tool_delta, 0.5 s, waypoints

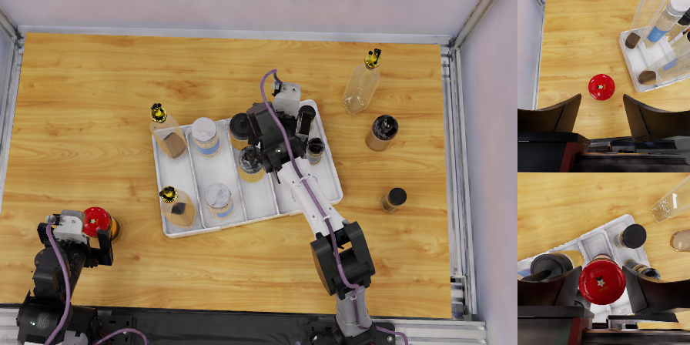R 48 1361 448, 12 76 64, 98 -1 -18, 82. L -371 1294 202, 10 51 86, 99 -1 -11, 88. Camera 1465, 0 97 25, 100 0 0

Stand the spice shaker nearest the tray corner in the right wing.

R507508441498495499501 L501500500500500500501
